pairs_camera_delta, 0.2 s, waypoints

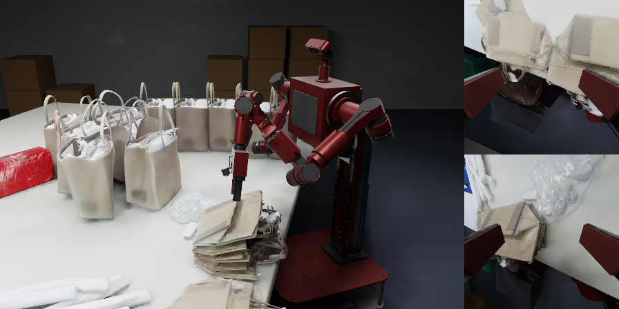R 17 15 1809, -34 93 -11, 11 16 98, 92. L 12 128 1336, -9 99 11, -5 -12 99, 92. Camera 900, 0 -94 -34

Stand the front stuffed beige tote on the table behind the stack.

R: position x=-51 y=-8 z=+90 rotation rx=+0.7 ry=+0.6 rz=-0.1 grip=+1 | L: position x=+0 y=+0 z=+0 rotation rx=+0.1 ry=+0.0 rz=+0.0
